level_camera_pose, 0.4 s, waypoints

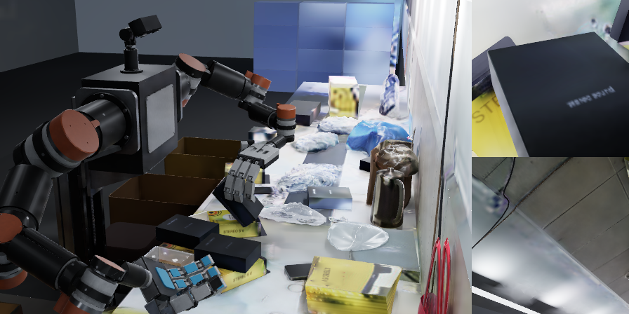R -52 666 1216, 87 -47 12, 3 -19 -98, 140, tips -102 -35 149, -164 -201 127, -133 -217 126, -105 -236 123. L 19 734 1971, -10 99 3, 1 3 -100, 104, tips -102 39 147, -140 179 140, -106 188 141, -62 176 139. Camera 908, 0 30 95, 100 0 0
R487666554587453512503481402140t500500500i500500500m500500500r500500500 L505683743490599503501503400104t500500500i500500500m500500500r500500500

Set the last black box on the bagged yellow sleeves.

R487666554587453512503481402142t501500500i500501500 L499688748521597489478494403100
